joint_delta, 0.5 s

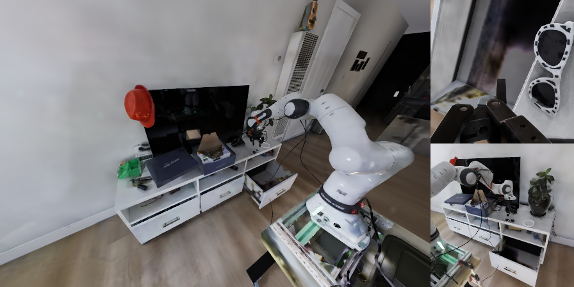R joints -19 61 3 -69 -13 118 63, 650 -230 586, -24 -6 -97, 92 30 -24, 66. Camera -24 638 1242, 73 -42 -54, -49 -87 2

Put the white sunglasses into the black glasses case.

R507576495574498506522499
